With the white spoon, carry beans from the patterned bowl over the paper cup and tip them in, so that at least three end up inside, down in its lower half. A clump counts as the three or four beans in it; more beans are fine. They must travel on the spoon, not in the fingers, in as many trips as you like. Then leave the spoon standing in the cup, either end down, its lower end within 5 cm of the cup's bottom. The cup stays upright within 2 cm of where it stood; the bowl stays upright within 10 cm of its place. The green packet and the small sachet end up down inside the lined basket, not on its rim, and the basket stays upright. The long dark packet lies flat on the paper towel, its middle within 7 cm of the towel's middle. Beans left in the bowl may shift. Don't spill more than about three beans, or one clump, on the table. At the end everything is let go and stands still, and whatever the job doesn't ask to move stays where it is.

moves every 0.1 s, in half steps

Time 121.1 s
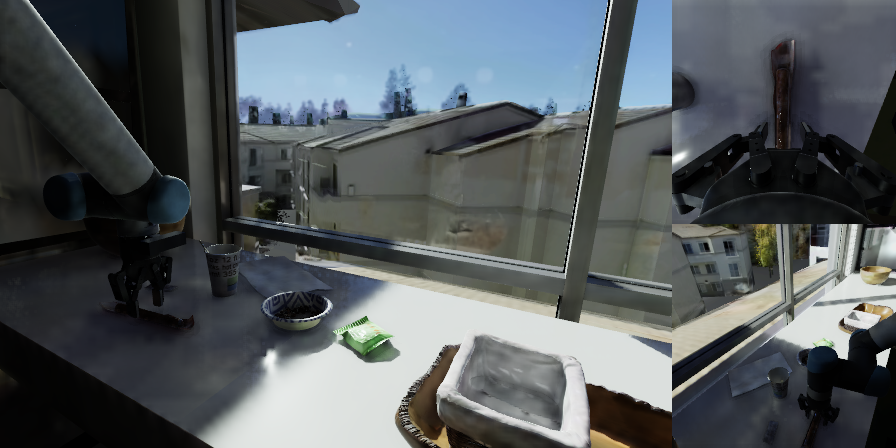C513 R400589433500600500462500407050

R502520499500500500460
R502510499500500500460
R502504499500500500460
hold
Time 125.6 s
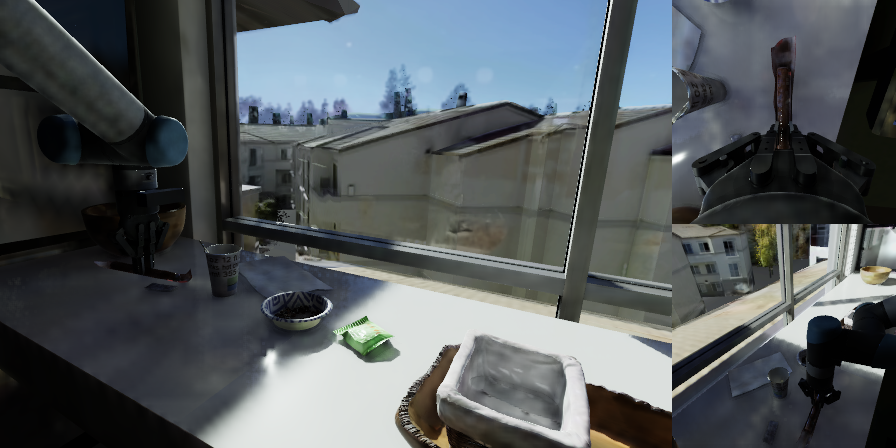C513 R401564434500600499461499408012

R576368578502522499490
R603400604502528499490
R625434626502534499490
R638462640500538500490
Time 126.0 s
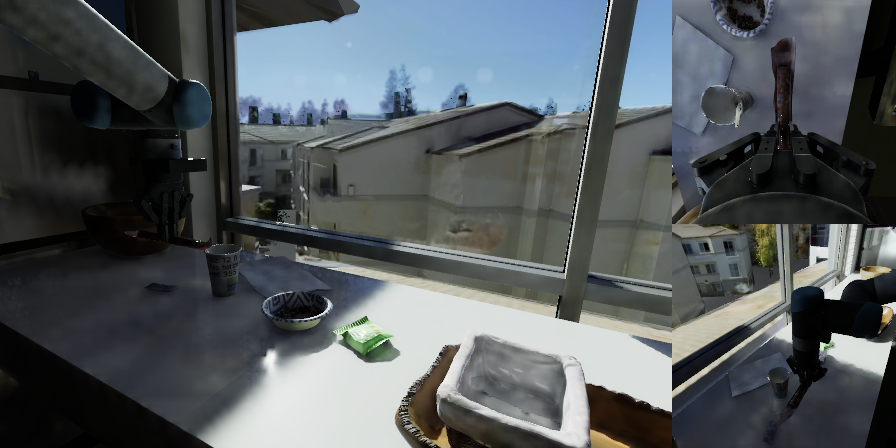C513 R412551445500600499452500412012

R646480648500540500490
R652490652500542500490
R652494654500542500490
R654496653500542500490
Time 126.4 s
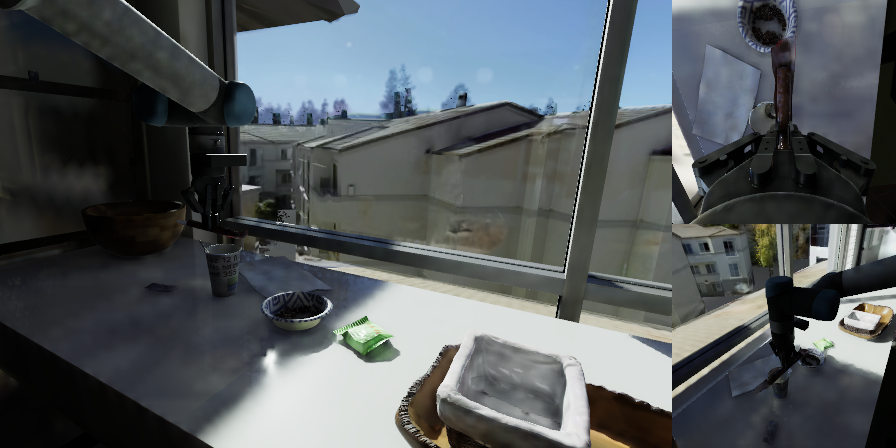C513 R429549463500600499438499422012

R652496654500542500490
R652498654500542500490
R648512649502540499490
R644526644502538499490
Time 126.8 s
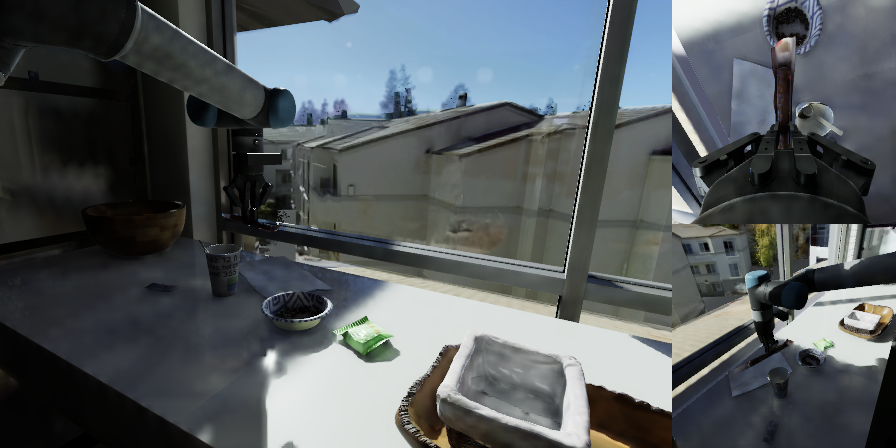C513 R447550482500600499425499434012

R623566622502532499490
R602602600500528500490
R569646570500520500490
R542678544500512500490
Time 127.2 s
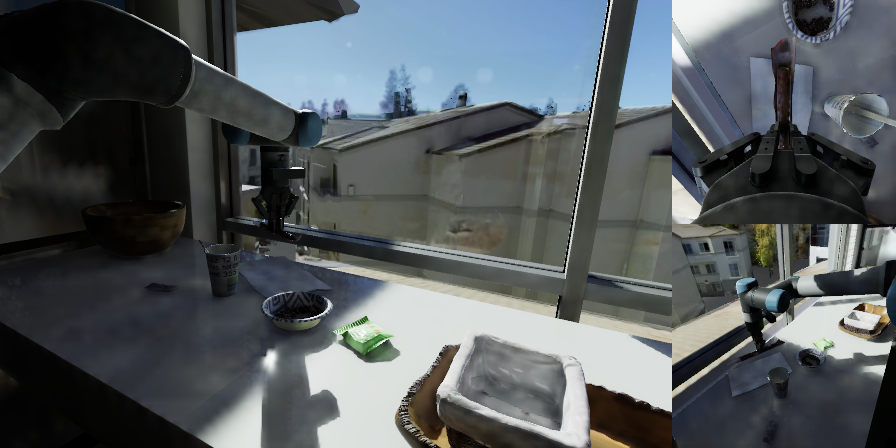C513 R460561494500600499418500443012

R524684525500506500490
R511682513
R507652506
R503622501
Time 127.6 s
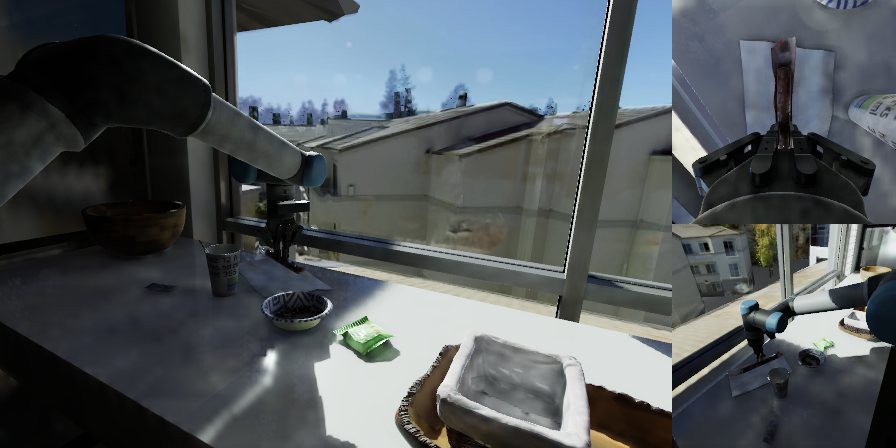C513 R462582497500600500417500444012

R502582499
R500550500
R500528500500502500533
R500514500500502500533
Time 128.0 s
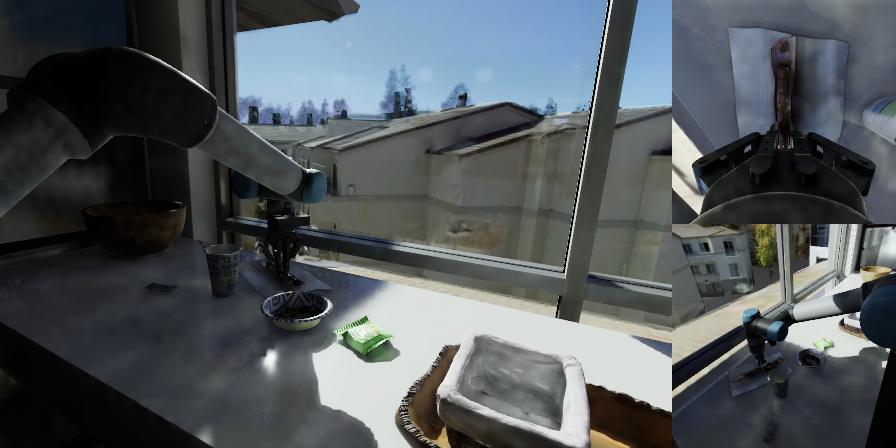C513 R462589497500600500417500444012

R500508500500502500533
R500504500500500500533
R500502500500500500521
R500502500500500500506
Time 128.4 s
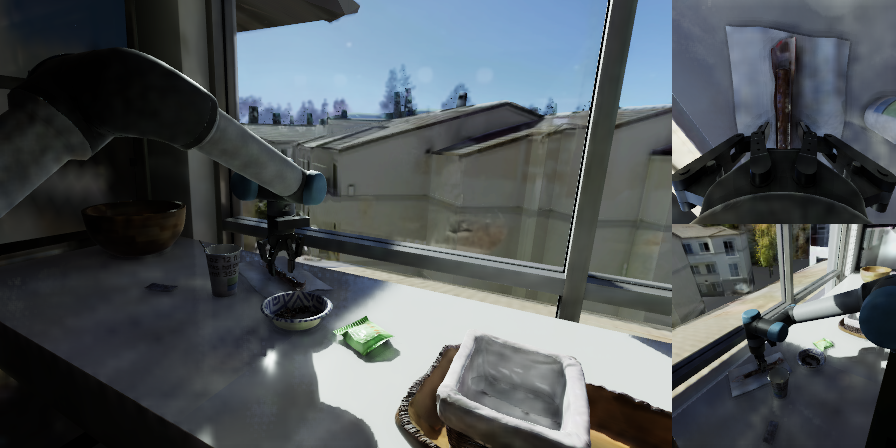C513 R462590497500600500417500445045

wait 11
R500474500
R500450500
R500402500
R501356502
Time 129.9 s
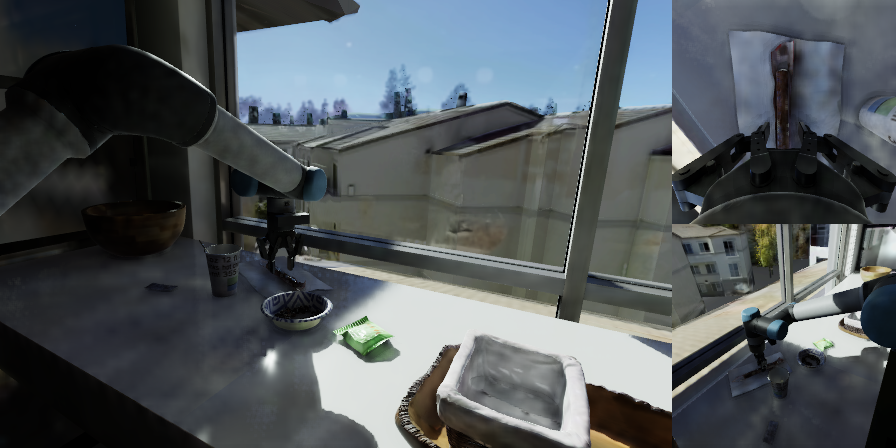C513 R462586496500600499417499445045

R501318502
R501292502
R484300497502494499515
R467314491502488499515
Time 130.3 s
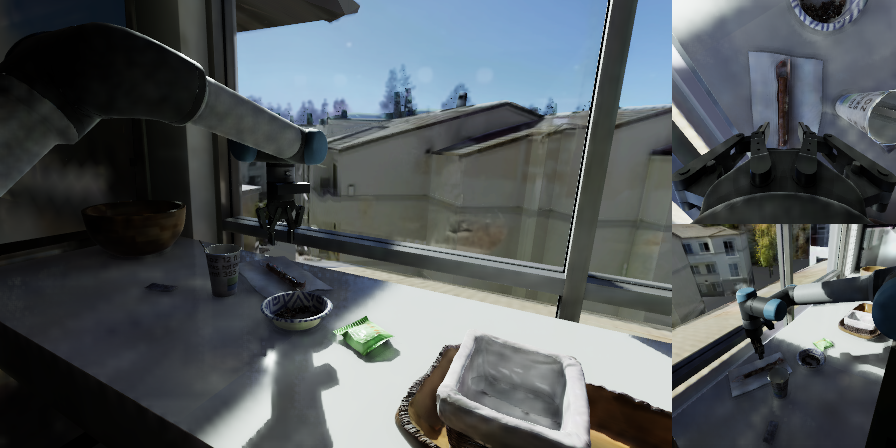C513 R462565496499600499417499444045

R426356479502474499515
R392394468502462499514
R359430459502452499500
R336456451502444499500
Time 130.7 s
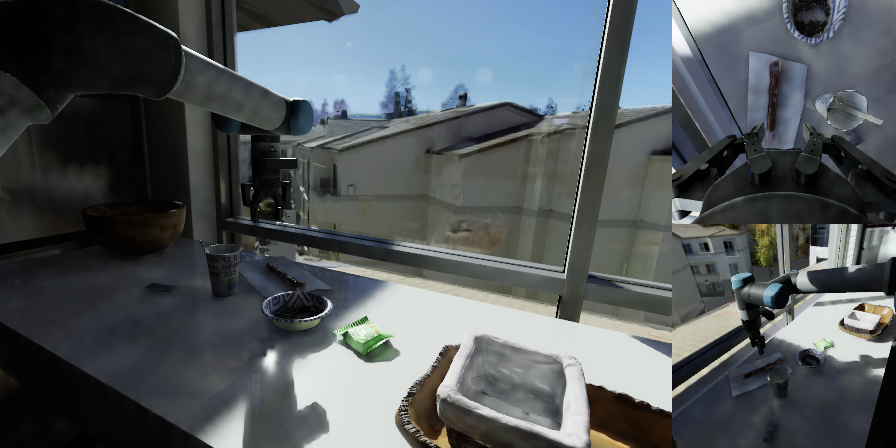C513 R451552493500600499425499434060

R324472447502440499500
R316482443502438499500
R314486442502438499500
R314490442502438499500
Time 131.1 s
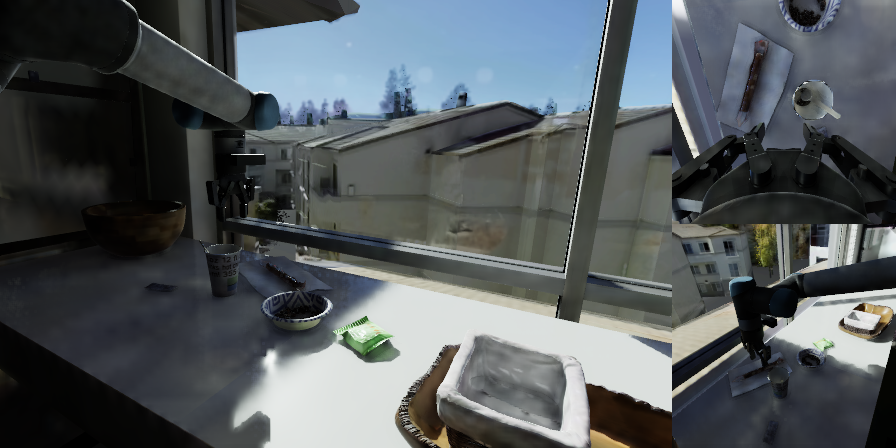C513 R430550487500600499444499417060

R314498442502438499500
R314506442502438499500
R326542446502446499500
R338574450502454499500
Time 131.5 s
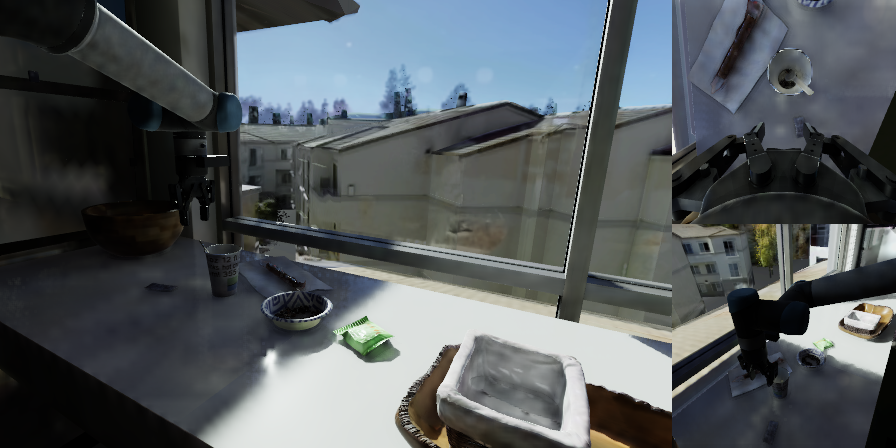C513 R408552480500600499466499406060

R364610457502468499500
R389636465502480499500
R417628473502490499500
R439616480
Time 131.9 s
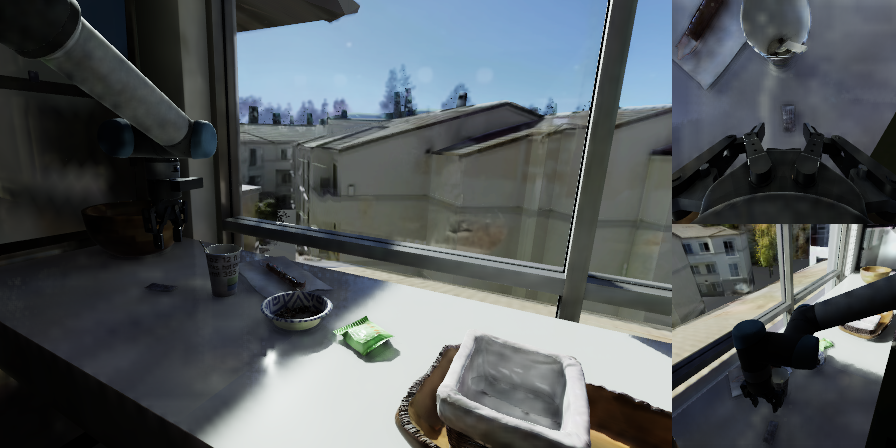C513 R394567476500600500476500403060

R459582488
R476552492
R485528495
R490514497
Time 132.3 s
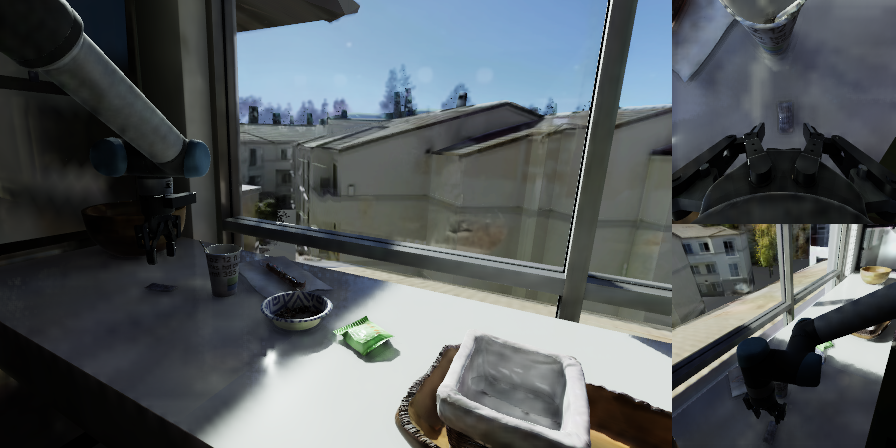C513 R390575474500600500476500403060

R495506498
R496502500
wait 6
R500522500500498500500
R499544498500496500500
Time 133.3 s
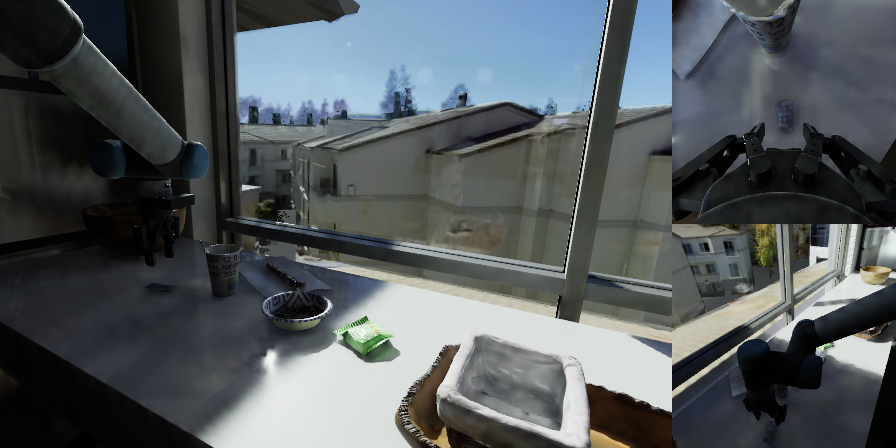C513 R390576474500600500477500403060

R499572496500494500500
R498594494500492500500
R499592496500494500500
R499584496
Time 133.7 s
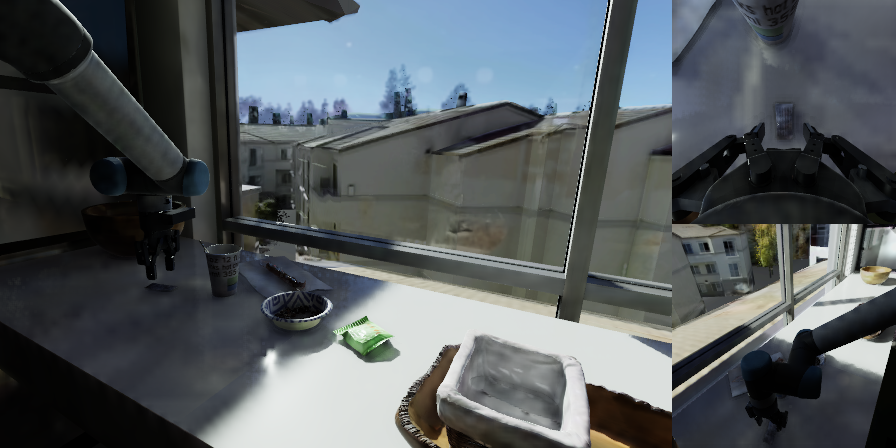C513 R389585474500600500479500402060

R499560498
R499540498
R499522498
R499512498
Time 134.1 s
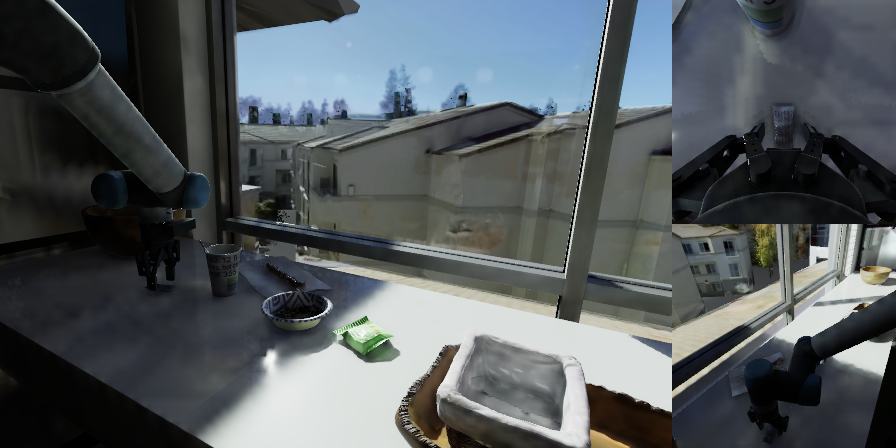C513 R389591474500600500480500402060

R499506498500498500460
R500504500500498500460
R500502500500498500460
hold
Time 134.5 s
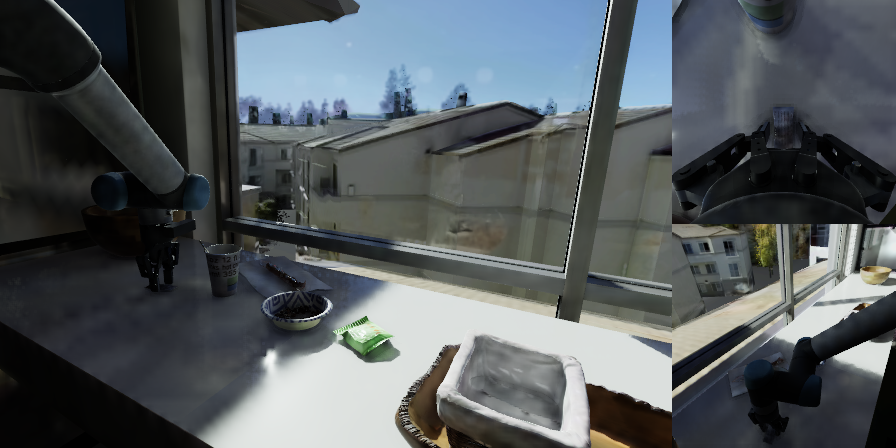C513 R389592474500600500480500402037

R500500500500500500460
R500500500498500501470
R499498498498500501471
R499498498498500501472
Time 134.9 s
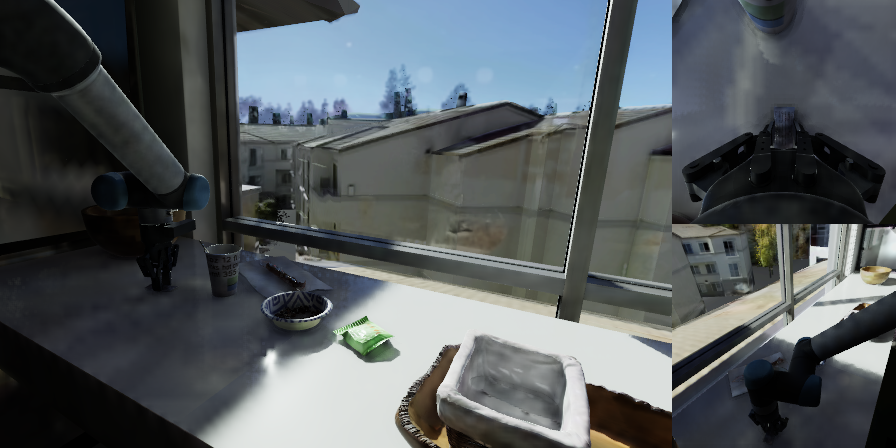C513 R389592474500600500480500402028

R500498500500500500472
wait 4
R500482500
R500466500
R500440500
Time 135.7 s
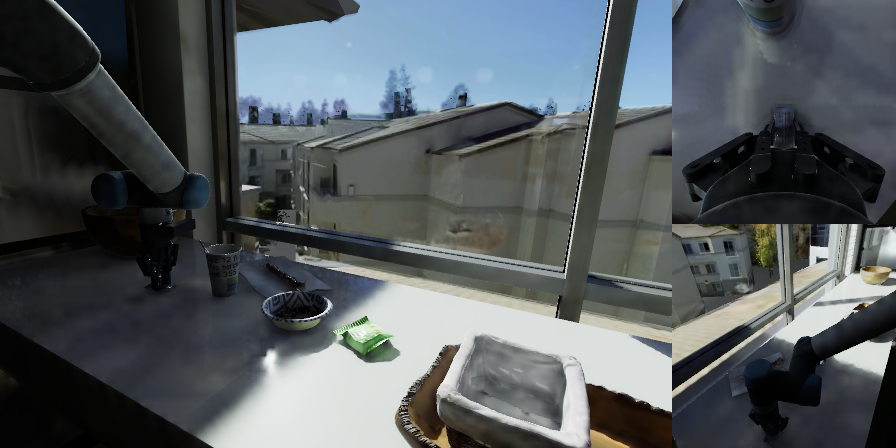C513 R389591473500600499481499402028

R501418502
R501414502
R501418504
R501438504
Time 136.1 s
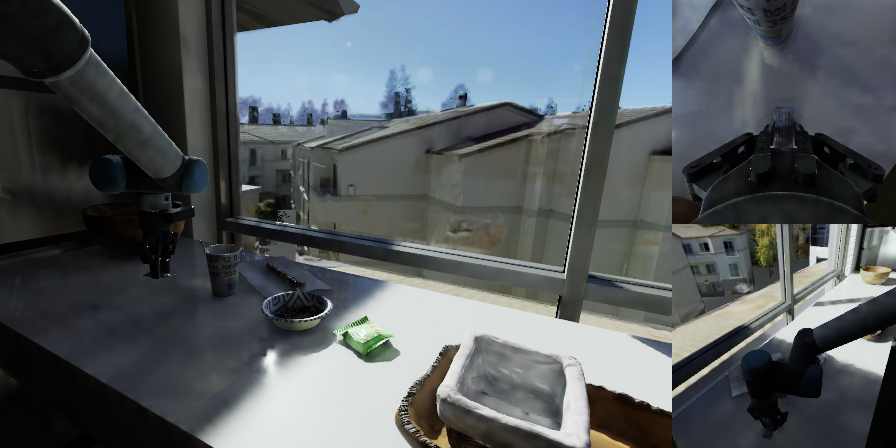C513 R389582473500600499481499402028

R501456504
R501470504
R501480504
R501486504
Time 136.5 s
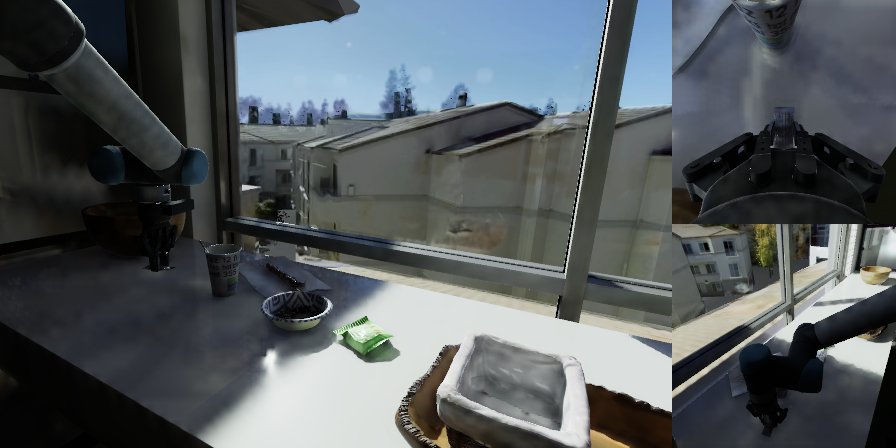C513 R389578473500600499481500402028

R501492502
hold
hold
R500504500
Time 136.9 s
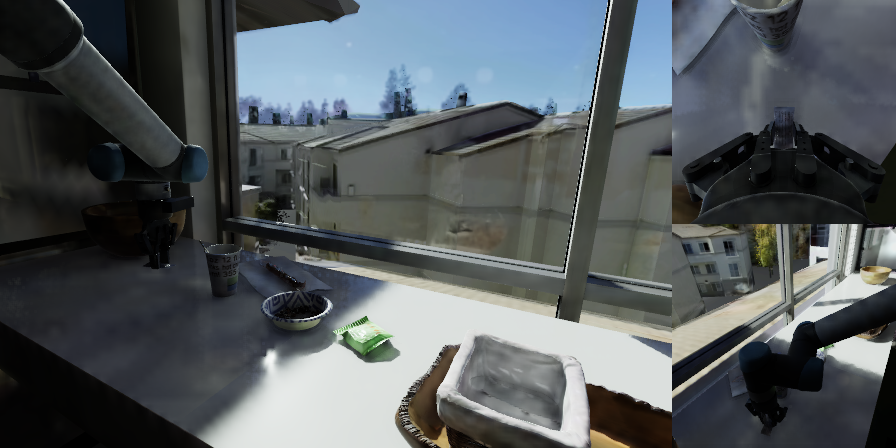C513 R389577474500600500481500402028

R500506500
R500506500
R500506500
R500506500
R499506498
R499506498
R499504498
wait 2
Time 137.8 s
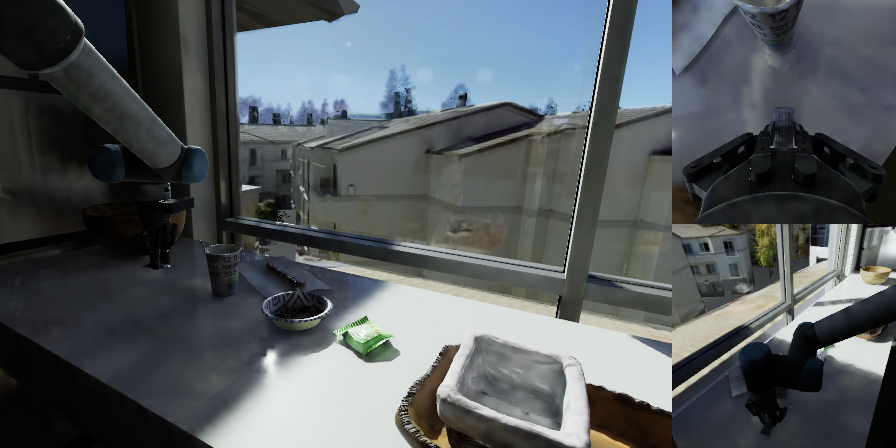C513 R389578474500600500480500402028

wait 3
R499476498
R500454500
R500406500
R501362502
R507334497
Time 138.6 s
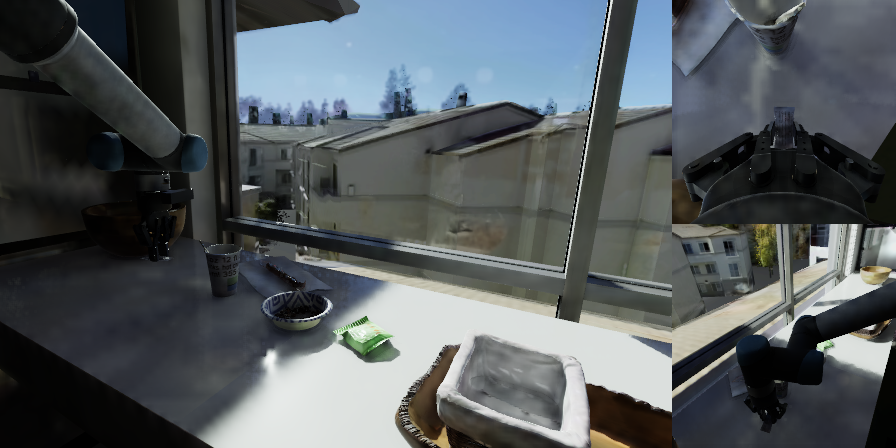C513 R389570473500600499480499402028

R516318492503502501490
R543340473
R570366452503506501490
R610408424502508499490
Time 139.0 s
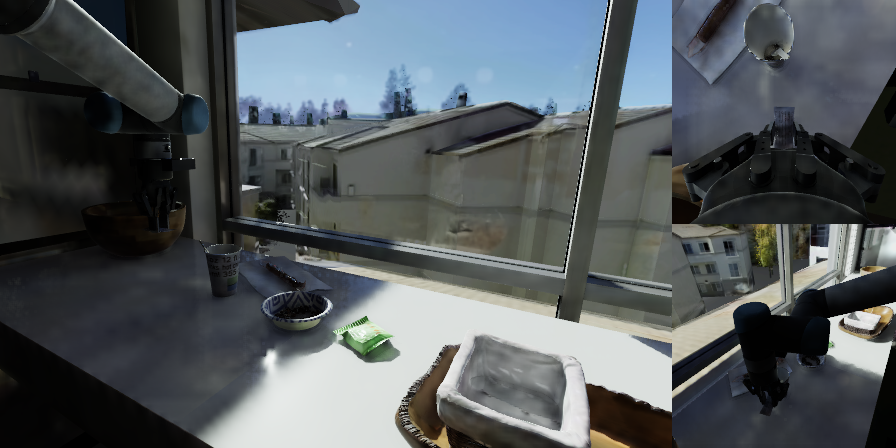C513 R393552470500600499479499402028

R642444401502510499490
R667470381502510499490
R682488369502510499490
R690496362502512499490
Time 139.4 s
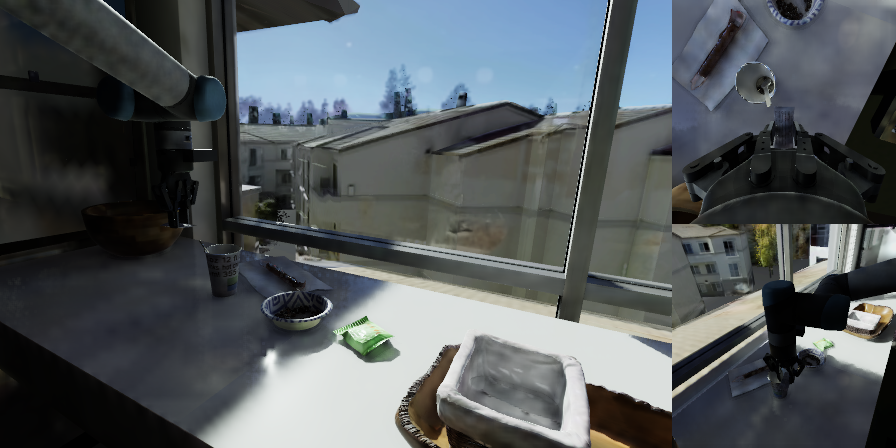C513 R412547457500600499475499403028

R693500359502512499490
R694502358502512499490
R696502357502512499490
R696504357502512499490
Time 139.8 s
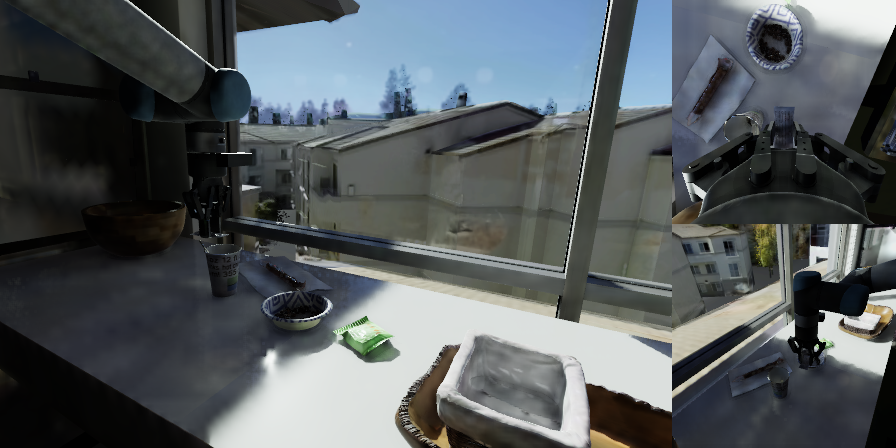C513 R436548440500600499470499405028

R696504356502512499490
R696504356502512499490
R696504356502512499490
R696504356502512499490
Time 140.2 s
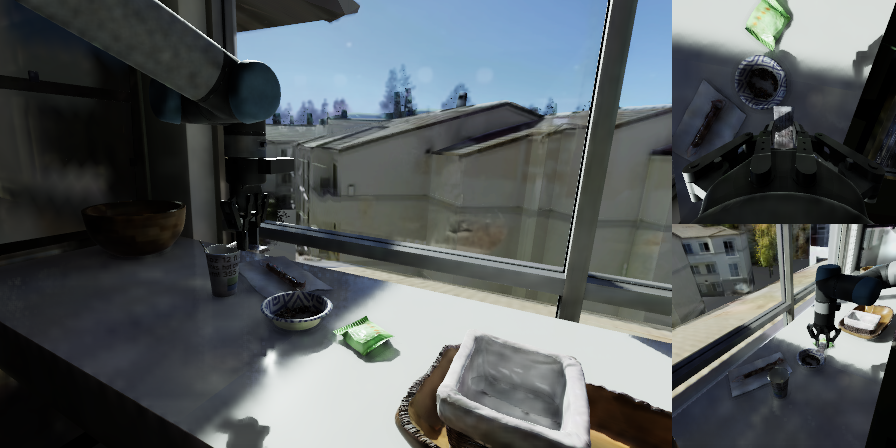C513 R459549423499600499465499406028

R698504357502512499490
R698504357502512499490
R698504357501512497490
R697504355501512497490
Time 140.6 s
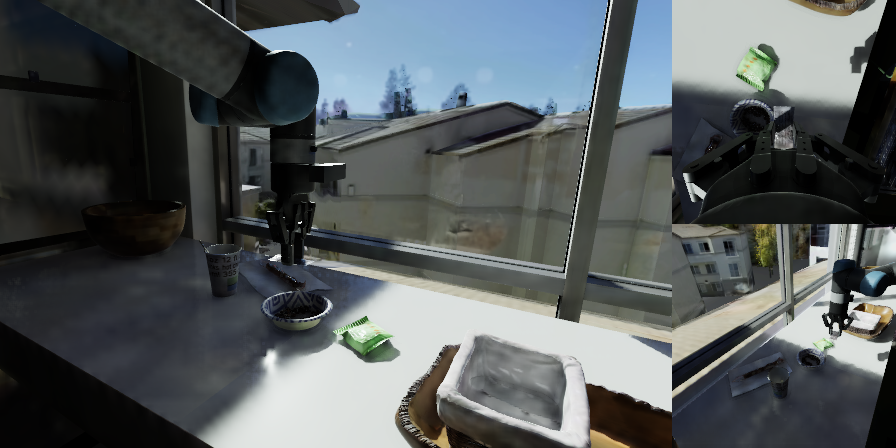C513 R483551406499600499461499408028

R697504355501512497490
R700504356501512497490
R700504356499512498490
R700504356500512500490
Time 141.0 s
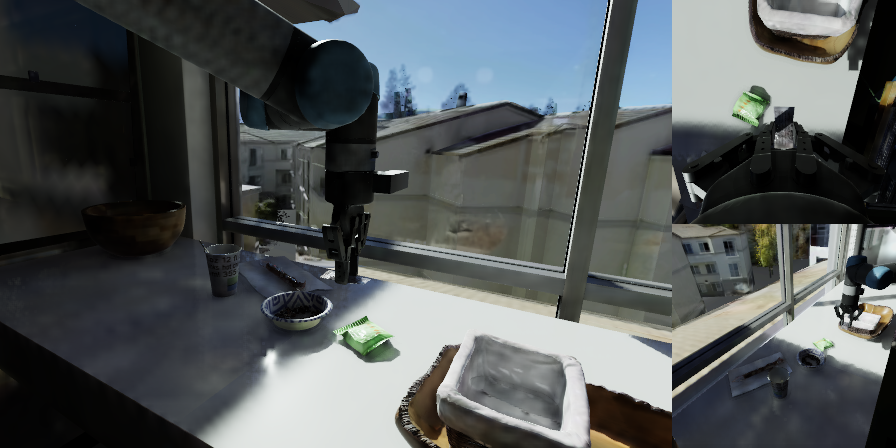C513 R506552389499600500456499410028

R700506356500512500490
R699506354500512500490
R701506354501512497490
R691506361501512497490
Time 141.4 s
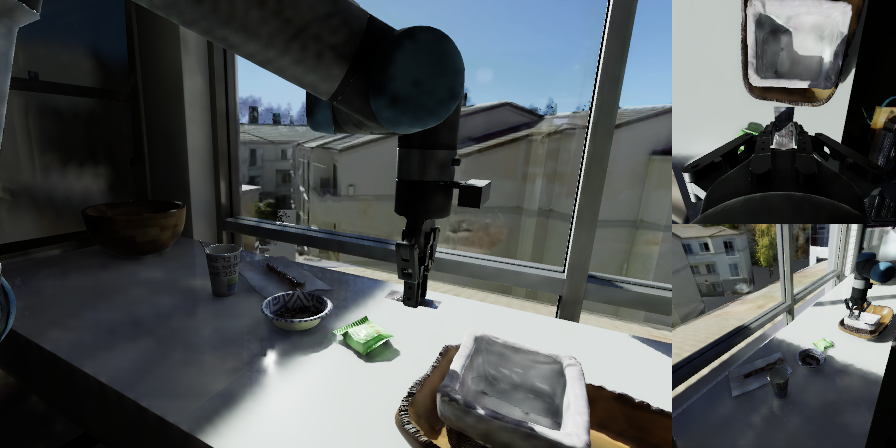C513 R530553372499600500451499413028

R681504368501510497490
R650504392499508498490
R621502412500508500490
R581500442
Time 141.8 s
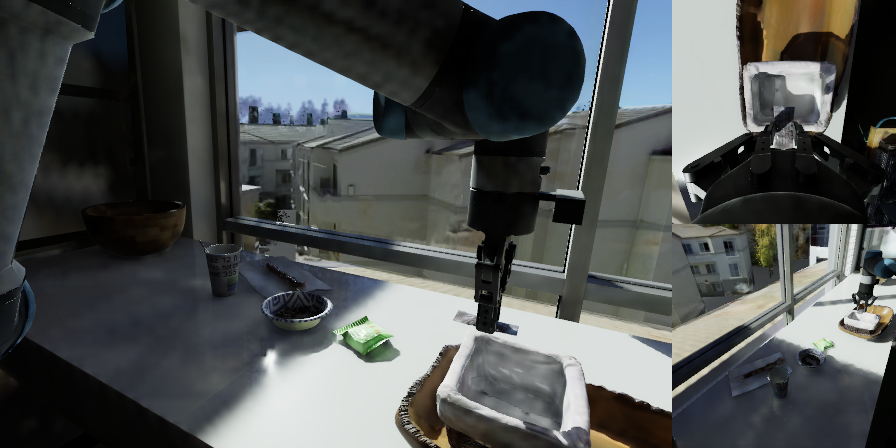C513 R549554358499600500448500415028

R550498464
R528496479
R515496490
R509496495
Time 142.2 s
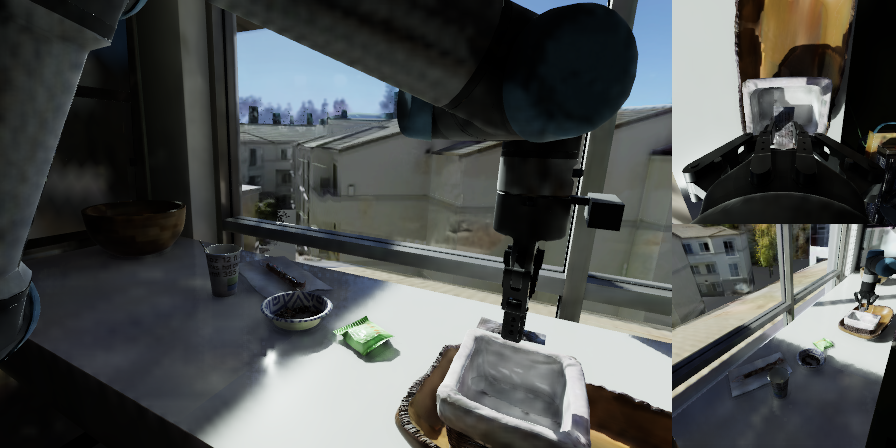C513 R554554355499600500447499415028

R502496499
hold
R497498503
R495500504
R495500504
R495500504
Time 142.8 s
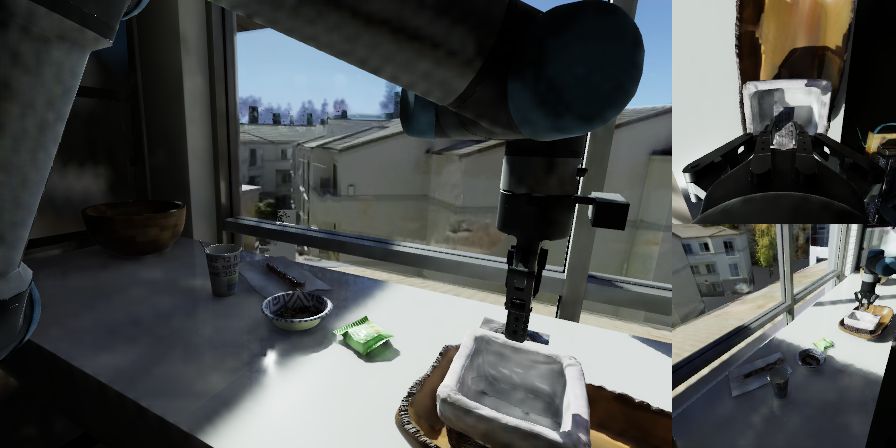C513 R554554355499600500447499415028

R497498503
hold
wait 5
R503520492
R506538487
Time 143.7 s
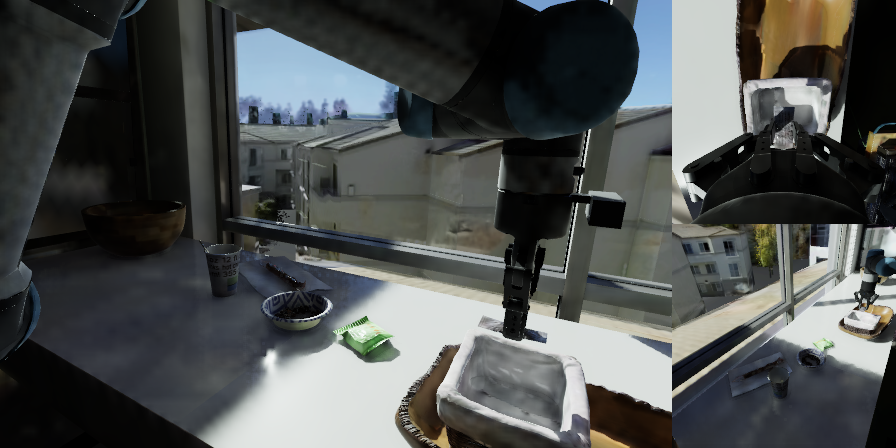C513 R554554355500600500447500415028

R506564483500498500490
R507588478
R506604481
R503616486
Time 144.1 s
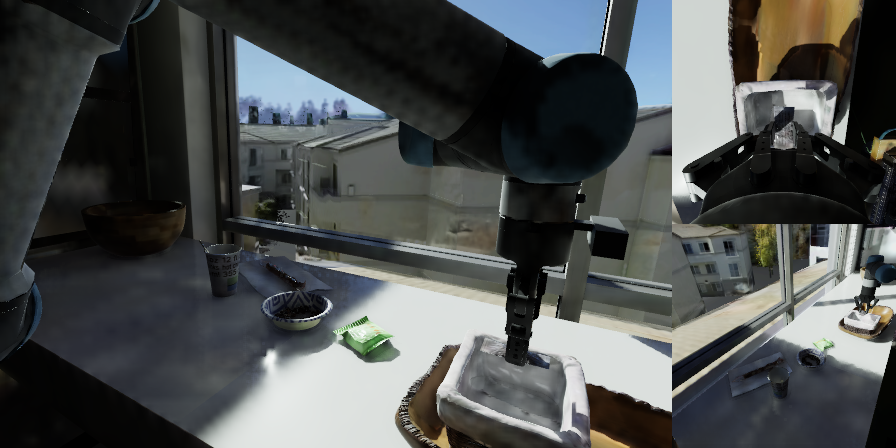C513 R555562353500600500447500415028

R503614490
R502610493
R500594496
R499580496
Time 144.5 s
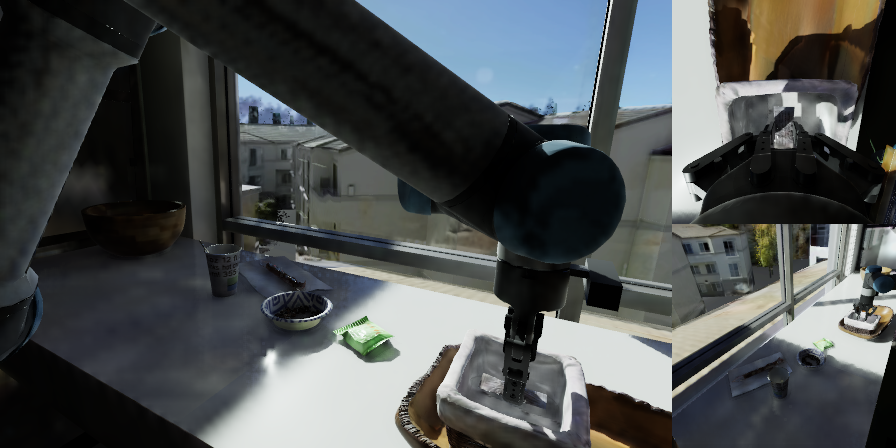C513 R555574352500600500447500415028

R499558496
R499540496
R499526496500500500523
R499518496500500500523
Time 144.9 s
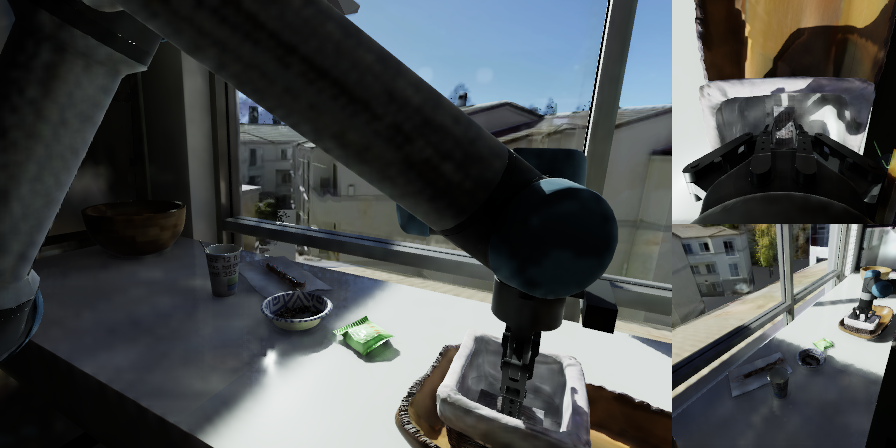C513 R555579352500600500448500415028

R499512496500500500523
R499506498501500502523
R499502498501500502515
hold
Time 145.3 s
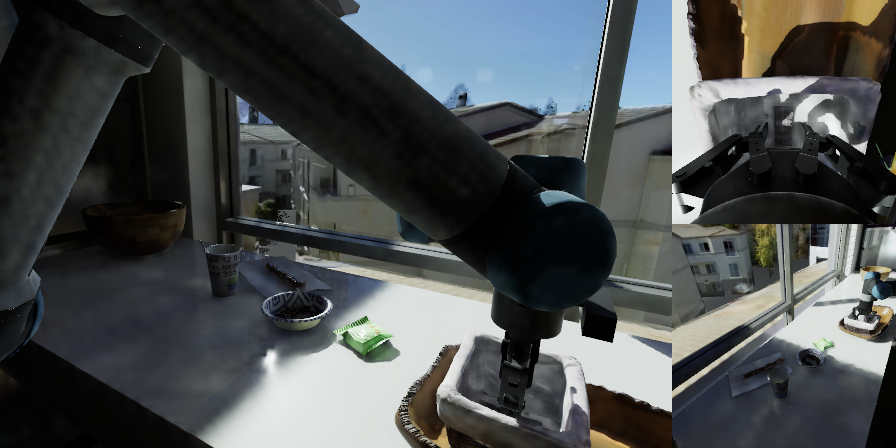C513 R555581352500600500448500415050

R500496500
R503494501
R503494501
R503494501
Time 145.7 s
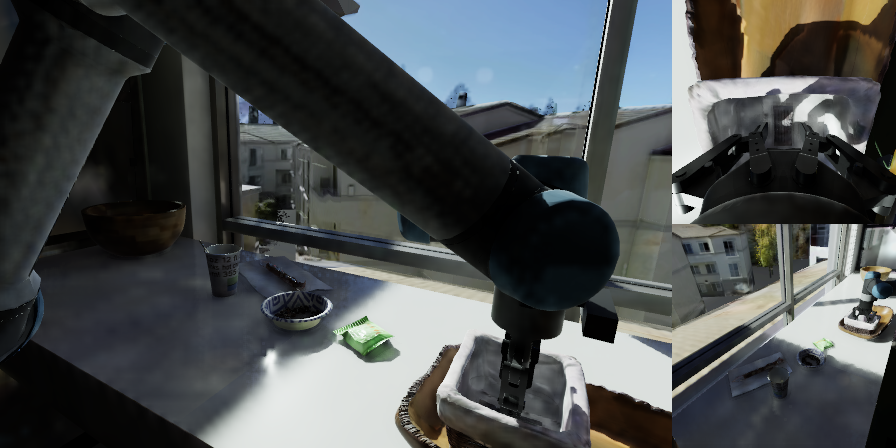C513 R555581352499600500448500415050

R503496501
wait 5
R500474500
R500450500
R498402501
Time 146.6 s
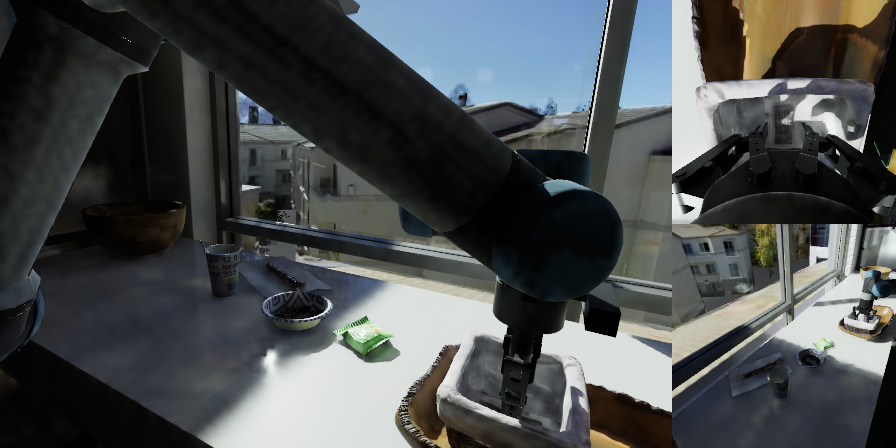C513 R555578352499600500447500415050

R498360501
R490348514499492498535
R482348526499482498535
R465386554499464498535
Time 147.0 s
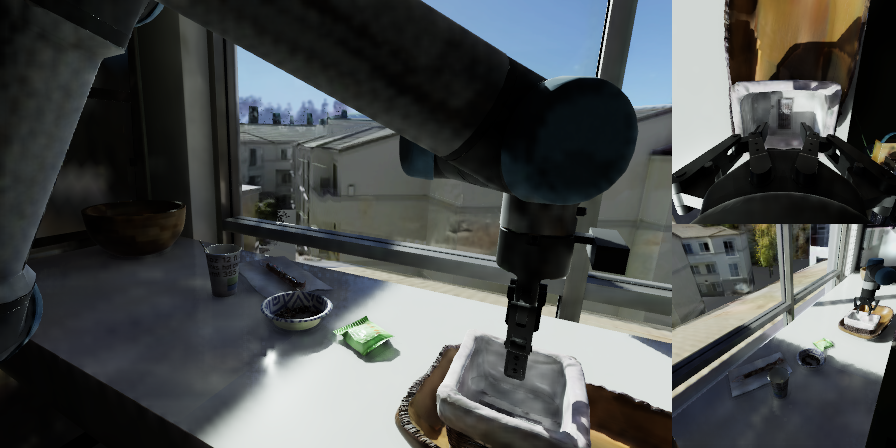C513 R554562353500600500450500413058

R450424577500448500534
R435462599500434500519
R424488616500422500500
R417506625500416500500
